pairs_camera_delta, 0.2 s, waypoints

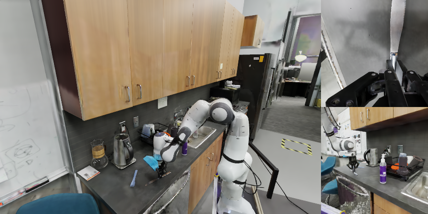R -4 502 1117, 0 95 30, -58 -25 77, 12. Camera 951, 0 -95 -30

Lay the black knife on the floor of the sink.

position x=-1 y=-35 z=-14 rotation rx=-0.7 ry=+0.0 rz=+0.0 grip=-12
